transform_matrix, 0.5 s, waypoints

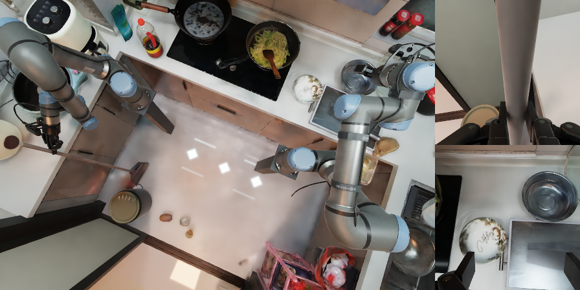R 376 -546 1246, 51 1 -86, 1 -100 0, 88. L -466 718 931, -84 -6 -54, 5 98 -19, 21. Camera -243 -147 2030, 14 6 -99, 40 -92 0
right matrix: 0.858 0.015 0.513 0.376 0.014 -1.000 0.006 -0.546 0.513 0.002 -0.858 1.246; gripper: 0.088
left matrix: -0.541 0.052 -0.840 -0.466 0.186 0.981 -0.059 0.718 0.820 -0.189 -0.540 0.931; gripper: 0.021

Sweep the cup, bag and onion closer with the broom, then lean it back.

left matrix: -0.560 -0.122 -0.820 -0.454 0.048 0.983 -0.178 0.586 0.827 -0.139 -0.544 0.968; gripper: 0.000
